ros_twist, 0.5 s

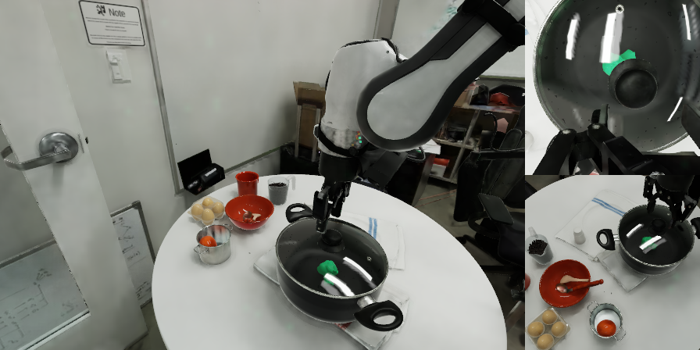R 593 68 195, 0 3 -100, 5 100 3, 67. Camera 454 509 533, 51 -73 -46, -81 -58 1

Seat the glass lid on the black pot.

twist: {linear: {x: 0.000, y: 0.000, z: 0.029}, angular: {x: 0.00, y: 0.00, z: 0.00}}
gripper: {position: 0.067}
